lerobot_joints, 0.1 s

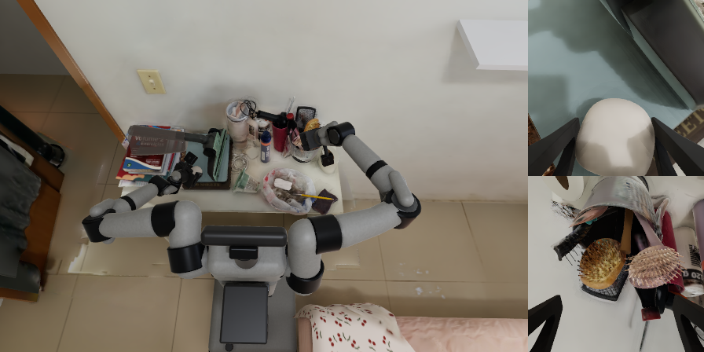R joints -67 67 -58 -108 -88 -48 -21, 509 -227 281, 57 7 -82, -31 94 -13, 90. L joints -27 75 -54 -107 50 8 -6, 446 272 74, 62 -37 -70, -56 -82 -7, 57. Camera -176 -39 1235, 47 1 -88, 4 -100 1
{"right_j1.pos": -66.9, "right_j2.pos": 66.7, "right_j3.pos": -58.2, "right_j4.pos": -107.7, "right_j5.pos": -87.5, "right_j6.pos": -48.4, "right_j7.pos": -21.2, "right_grip.pos": 100, "left_j1.pos": -27.1, "left_j2.pos": 75.0, "left_j3.pos": -54.0, "left_j4.pos": -107.3, "left_j5.pos": 50.3, "left_j6.pos": 8.0, "left_j7.pos": -5.9, "left_grip.pos": 63}

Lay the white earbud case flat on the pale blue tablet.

{"right_j1.pos": -66.9, "right_j2.pos": 66.7, "right_j3.pos": -58.2, "right_j4.pos": -107.7, "right_j5.pos": -87.5, "right_j6.pos": -48.4, "right_j7.pos": -21.2, "right_grip.pos": 99, "left_j1.pos": -27.2, "left_j2.pos": 75.0, "left_j3.pos": -53.8, "left_j4.pos": -107.1, "left_j5.pos": 49.9, "left_j6.pos": 7.6, "left_j7.pos": -6.2, "left_grip.pos": 55}
